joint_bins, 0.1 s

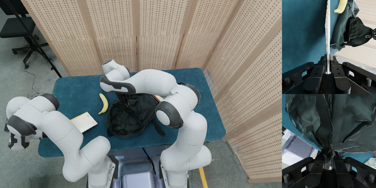R joints 7 20 37 -105 -8 92 -49, 367 78 217, -39 -29 -87, 76 -64 -12, 9. L joints 45 38 26 -118 -36 78 28, 215 502 81, 13 -94 -32, 28 -27 92, 5. Camera -133 -24 1176, 52 0 -85, 0 -100 0

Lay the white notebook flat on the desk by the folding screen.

128 128 128 128 128 128 128 73 125 126 129 125 129 134 124 53
